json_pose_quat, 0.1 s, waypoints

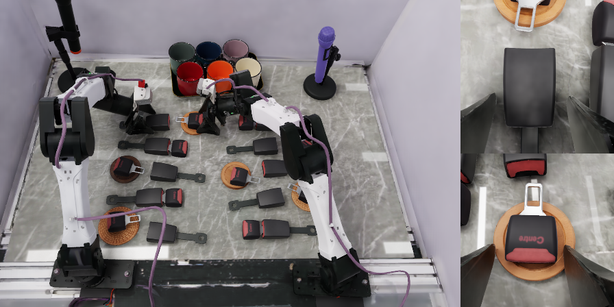R 480 62 34, 2 90 -43, 100 -2 0, 74. L 471 216 29, 8 -87 -49, -100 -9 0, 74. Camera -165 12 963, 49 -4 -87, 2 -100 6
{"right": {"position": [0.480, 0.062, 0.034], "rotation": [0.373, -0.605, -0.591, -0.380], "gripper": 0.074}, "left": {"position": [0.471, 0.216, 0.029], "rotation": [0.339, 0.636, -0.584, 0.373], "gripper": 0.074}}

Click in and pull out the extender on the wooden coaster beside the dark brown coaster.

{"right": {"position": [0.482, 0.061, 0.033], "rotation": [0.364, -0.609, -0.594, -0.379], "gripper": 0.021}, "left": {"position": [0.472, 0.216, 0.030], "rotation": [0.340, 0.637, -0.583, 0.372], "gripper": 0.021}}
